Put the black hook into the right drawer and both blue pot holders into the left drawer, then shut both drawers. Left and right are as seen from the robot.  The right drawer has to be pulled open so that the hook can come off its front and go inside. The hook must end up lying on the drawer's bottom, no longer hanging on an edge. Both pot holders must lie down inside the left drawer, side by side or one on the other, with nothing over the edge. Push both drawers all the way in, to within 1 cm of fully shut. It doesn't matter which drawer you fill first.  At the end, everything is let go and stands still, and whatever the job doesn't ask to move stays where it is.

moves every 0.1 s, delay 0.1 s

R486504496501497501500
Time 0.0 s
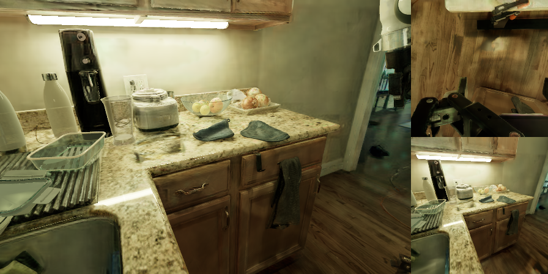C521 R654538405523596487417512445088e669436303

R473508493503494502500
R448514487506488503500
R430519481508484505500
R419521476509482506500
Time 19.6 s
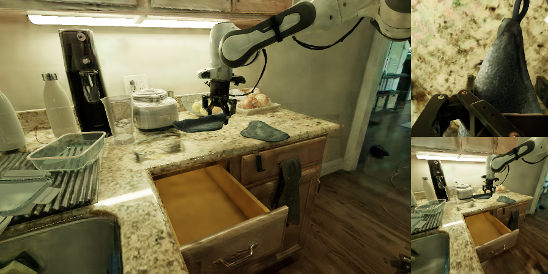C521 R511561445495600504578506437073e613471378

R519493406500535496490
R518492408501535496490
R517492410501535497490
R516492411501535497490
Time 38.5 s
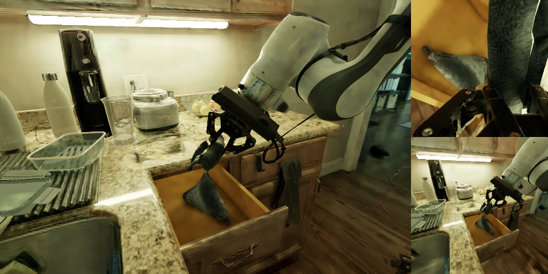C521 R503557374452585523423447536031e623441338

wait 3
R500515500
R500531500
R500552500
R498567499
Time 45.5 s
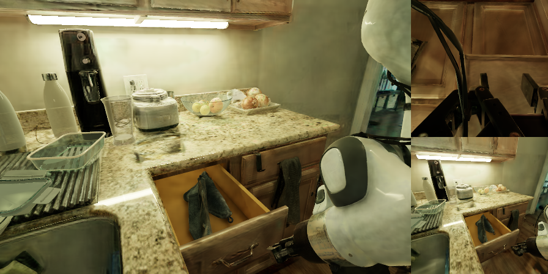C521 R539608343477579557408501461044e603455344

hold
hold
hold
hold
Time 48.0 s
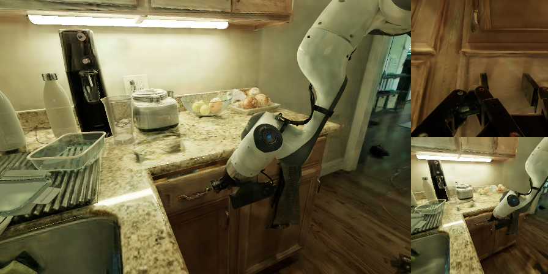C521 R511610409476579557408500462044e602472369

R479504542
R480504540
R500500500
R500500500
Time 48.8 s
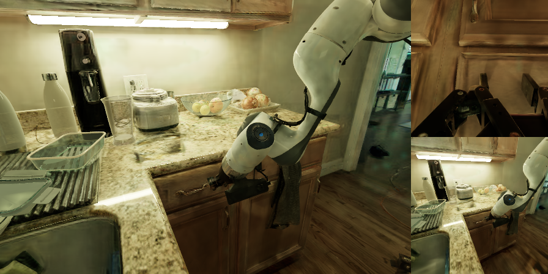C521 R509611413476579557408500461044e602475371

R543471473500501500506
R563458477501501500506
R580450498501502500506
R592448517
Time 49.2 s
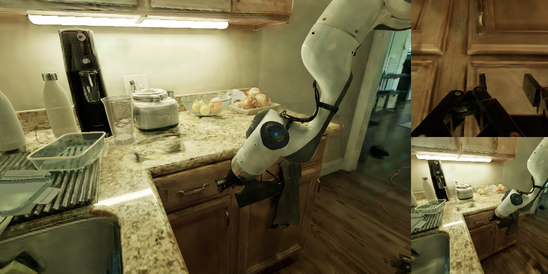C521 R517607407476579556408500461049e606467368

R597450530
R598454536
R583462528
R566468519
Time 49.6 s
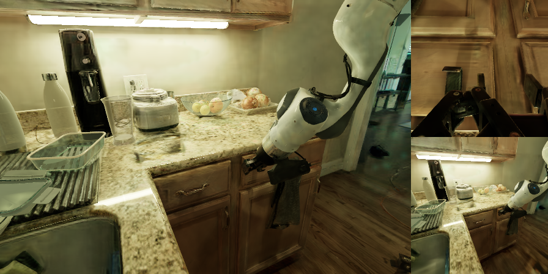C521 R542595417477579557408500462051e620453365

R540478506
R520486497
R508492493
R504495493
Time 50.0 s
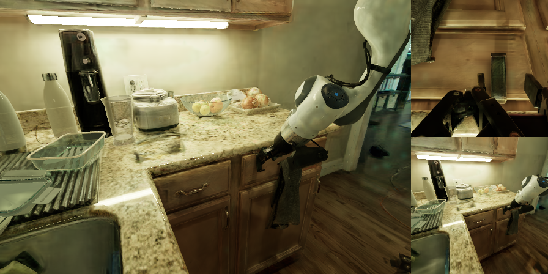C521 R555590421478579558407501463051e628447362

R502496494
R502495495
R502495496
R502495498
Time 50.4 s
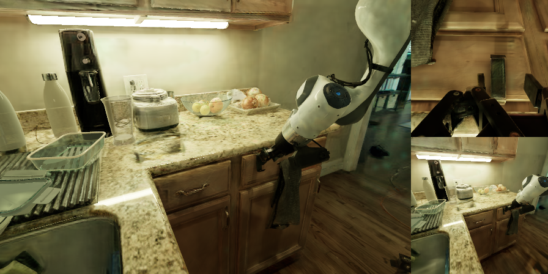C521 R555589420477579557407500462051e628446361

R502497499
R502499500
R501500501
hold
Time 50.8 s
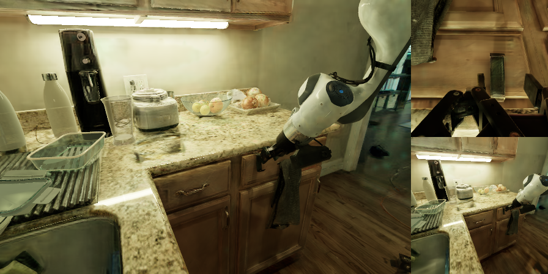C521 R556588419477579557407500462051e629445360

hold
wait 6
R495511508
R492521516
R489529523
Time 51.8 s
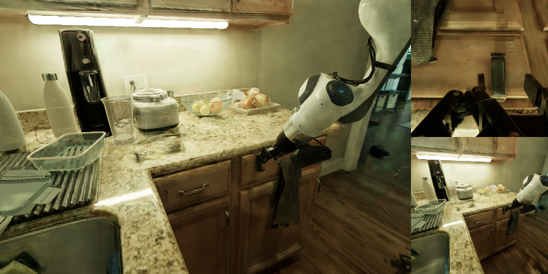C521 R556588420477579557408500462051e629446361

R486537528
R487536526
R487533522
R489528519
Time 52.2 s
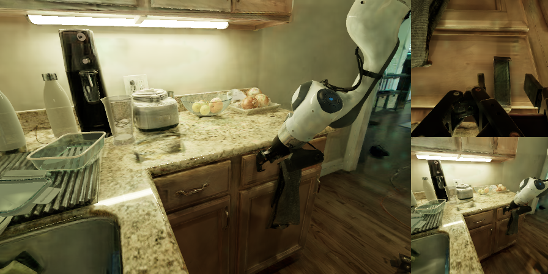C521 R554595425476579556408500461051e627451367

R490524518
R492517514
R494513511
R496509508502501500460
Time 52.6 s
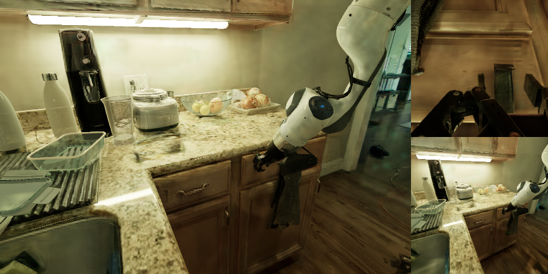C521 R552600428476580555408499461051e625456372

R497507507502501500460
R498506506502501500460
R498506506502501500461
R498506504501501500471
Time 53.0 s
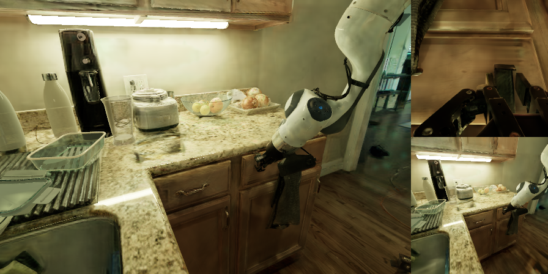C521 R551601429476579556408500462026e625456373

R498505502501500500479
R498504502501501500481
R498504502501501500481
R498504502501500500481
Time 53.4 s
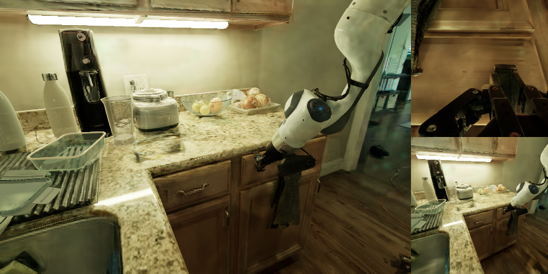C521 R551601430476579556408500462020e625457373

R498504502
R498504502
R498504502
R498504502
R501504495
R504504489
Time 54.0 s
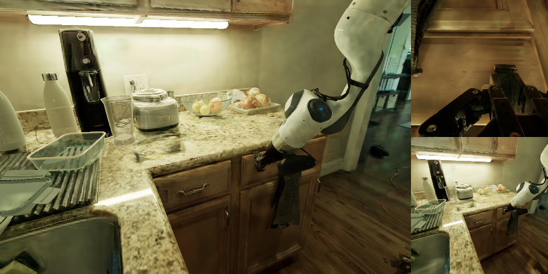C521 R551601430476579556408499462020e625457373

R509504478
R514504467
R522504449
R530504431497500499490
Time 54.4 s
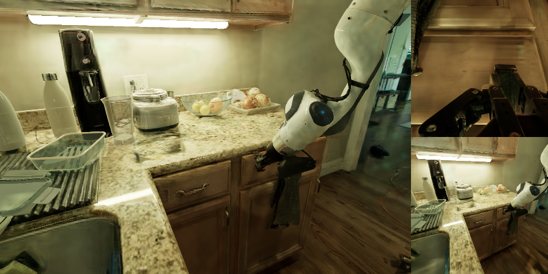C521 R551601430476577560407500462020e625456373

R538504414495499498490
R545504400493499497490
R548504392493498497490
R548504393493498497490
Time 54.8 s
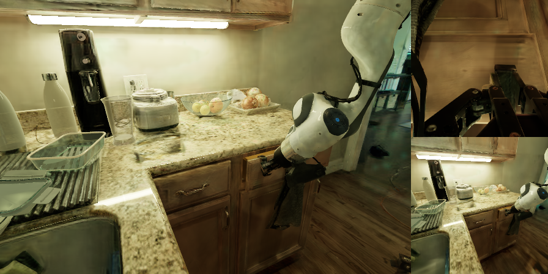C521 R556601419476575562407500464020e625453369

R545504401494498498490
R541504409494498498490
R536504421495498498490
R532504430495498497490
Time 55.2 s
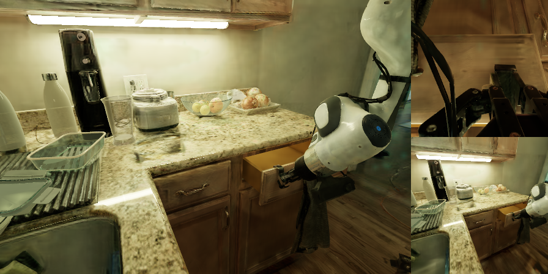C521 R564601399476576561407499464019e627447361

R525505445495498497490
R520505456496498497490e504493488
R516505465496498497490e504495492
R514505470496498497490
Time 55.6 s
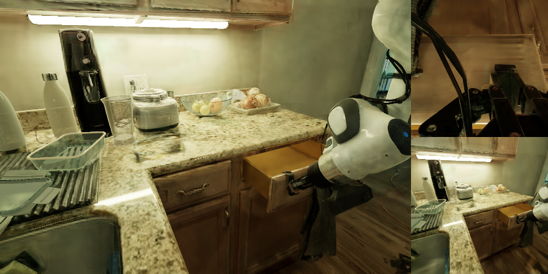C521 R568601391475576560407499463019e627445357

R513505472495498497490
R513505473496498497490
R513505474496498497490
R512505474496498497490
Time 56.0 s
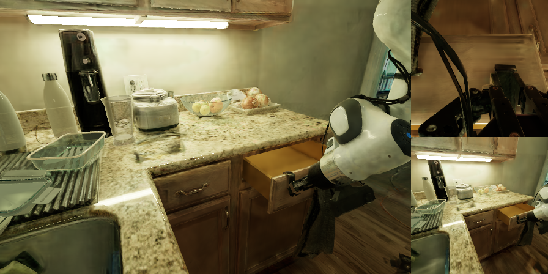C521 R568601390475576560407499463019e628445357

R512505474496498497490
R512505474496498497490
R512505474496498497490
R512505474496498497490
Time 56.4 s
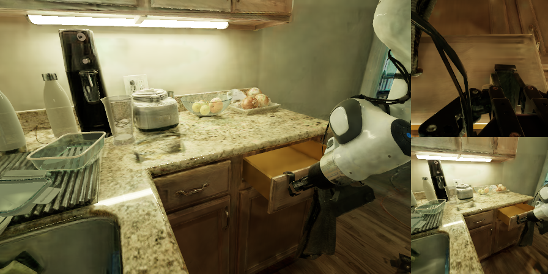C521 R568601390475576560407499463019e628445357

R512505474496498497490
R512505474496498497490
R512505474496498497490
R500500500500500500490
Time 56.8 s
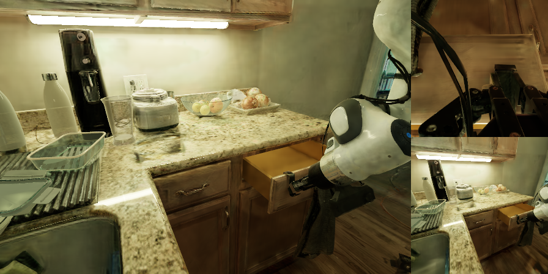C521 R568601390475576560407499463019e628445357

hold
hold
hold
R500489500
R500478501
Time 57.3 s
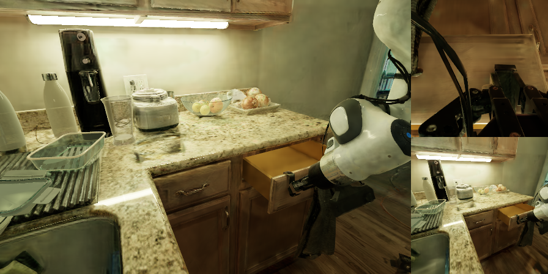C521 R568601390475576560407499463019e628445357

R501458501494499497490
R503438502488498494490
R505429516482497491490
R507425531479496490490
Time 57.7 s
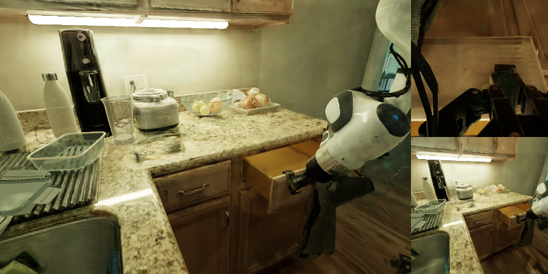C521 R568597390480583551407499464019e631443355

R512446551475496489490
R514466560474497488490e519492488
R515482560471497489490e512499505
R516502566467497489490e507510535
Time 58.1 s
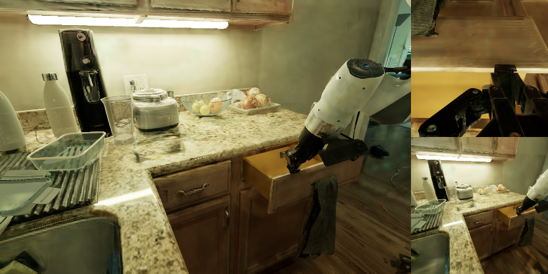C521 R568583398488591540407503464019e638437345

R515517572463496490490e504521559
R512539563466496492490e498532577
R508563549468496493490e490544591
R502583531470496496490e484555598
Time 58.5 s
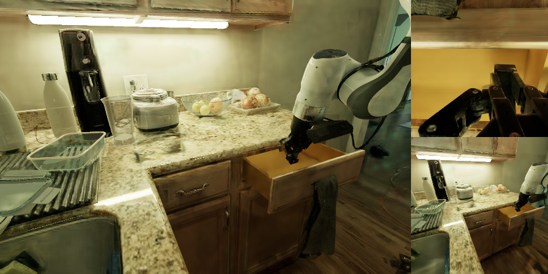C521 R573583411497597524407506465019e639439351

R497595516476497498490
R493581505485498499490
R491560501492498499490
R489538503497497500490
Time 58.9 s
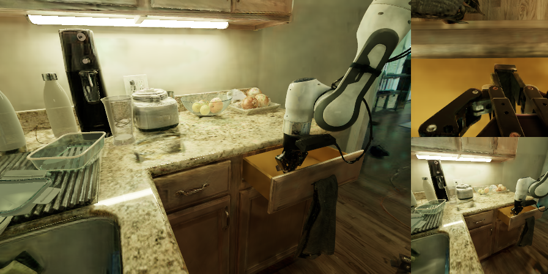C521 R576607415500600501407500463019e636452374

R491525506
R494513508
R496506508
R497502506502500500527
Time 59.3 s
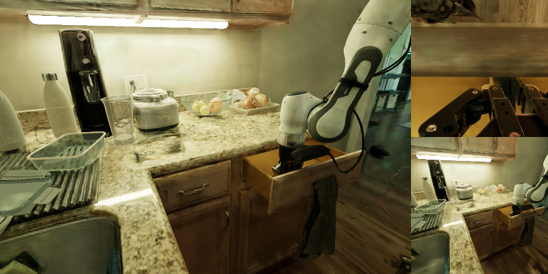C521 R574615415500600498408499461020e633459380

R498502504502500500527
R499502504502500500527
R498501503502500501519
R498499502501500501510
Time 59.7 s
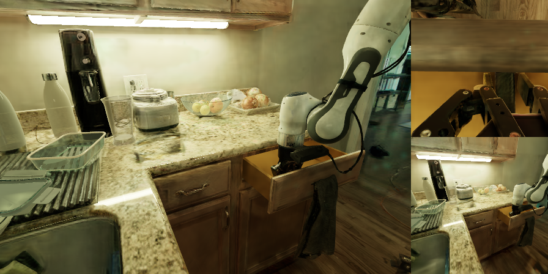C521 R573616416500600499408500461040e632460380

R499499502
R500498501
hold
hold
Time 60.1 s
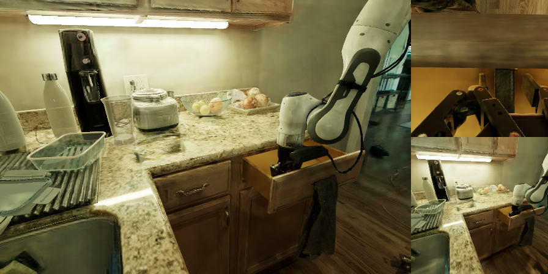C521 R573616417500600500408500461046e632459380

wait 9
R501484499501500499500
R501470499502500499500
R502448498504500498500
R506431495505500496500
R510420490506500495500
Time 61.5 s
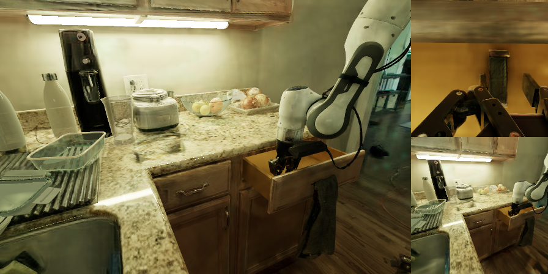C521 R571609418498600502408499461046e633455376

R513416485506499494500
R517433467511498496500
R520452451516497498500
R523474435518498499500
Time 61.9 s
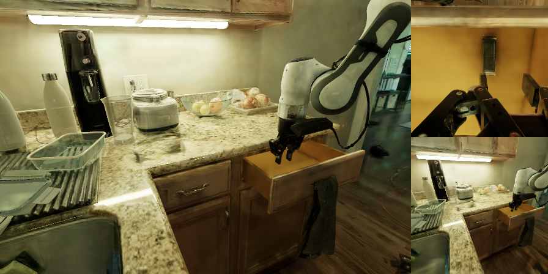C521 R570587415500599511408504462046e637443360

R522487428520498501500
R518501431522498503500
R515510437523498505500
R509528456522498507500
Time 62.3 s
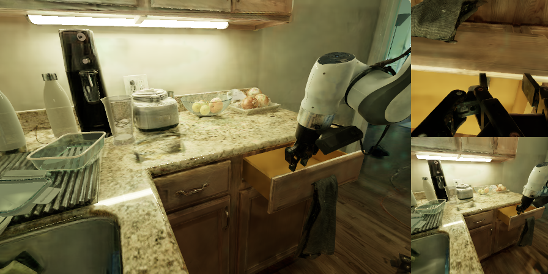C521 R574585396500595530409512460046e638436343

R502544470521498509500
R497558483521498509500e461528553
R491571492520498510500e449542570
R483568501515498510500e450545571
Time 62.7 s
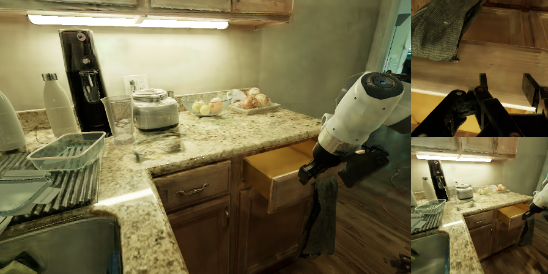C521 R578592388496588548409517461046e636438344

R476560508509498509500e455545567
R475547514503500505500
R478533520
R481522523
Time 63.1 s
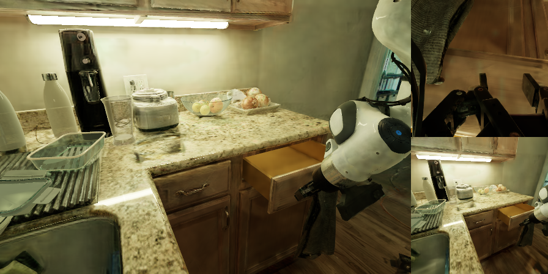C521 R575606389489581557409514461046e627446359

R483516523
R480512535
R475510547
R469508562
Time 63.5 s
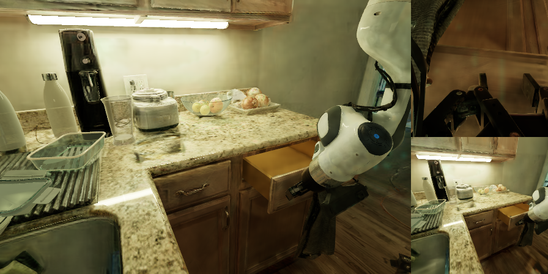C521 R571609395488582556408513462046e624451365

R462506580
R457504593
R454504599
R455504595503500500500
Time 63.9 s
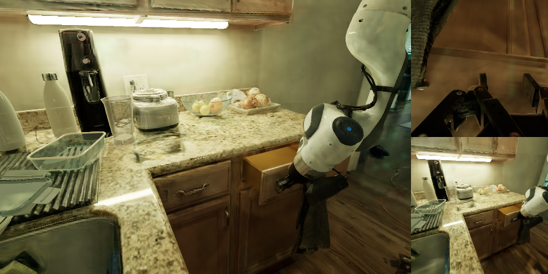C521 R565610408488583555409513461046e624455370

R458504590503500500500
R464504575
R470504561
R475504551
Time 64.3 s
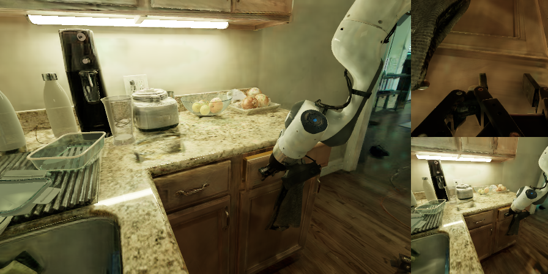C521 R557610427488582556408513462046e624461377

R478504544
R479504542
R478503545
R479501544
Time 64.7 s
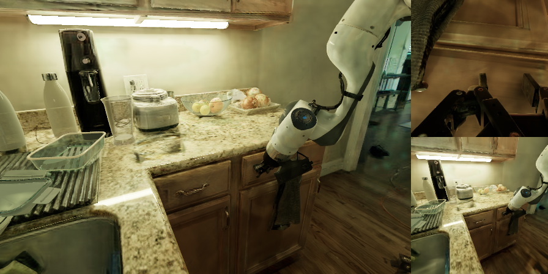C521 R555611432488583555409513462046e623464380

R500500500500500500500
R500500500
hold
hold
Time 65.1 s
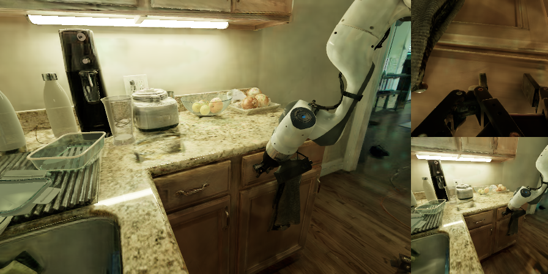C521 R555611432488583554408512462046e623464380

R505494488
R510487477
R519471459501500500540
R526455446501500499540
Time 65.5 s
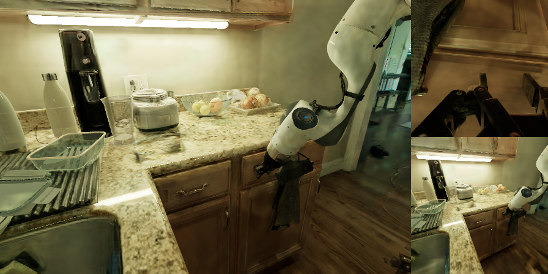C521 R555611429488584554408511462047e624462378

R527450449502500499540
R527451457502500499531
R523465473502501499523
R517478484501501499514
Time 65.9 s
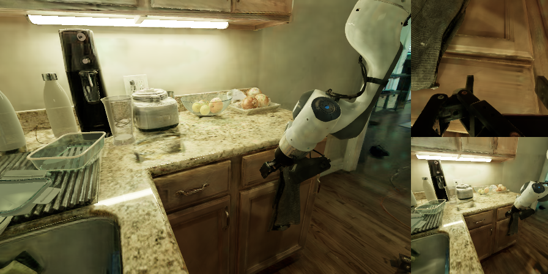C521 R559600416487583554409511461078e627451368

R511489492500501499506
R506496495
R504498496
R503499496
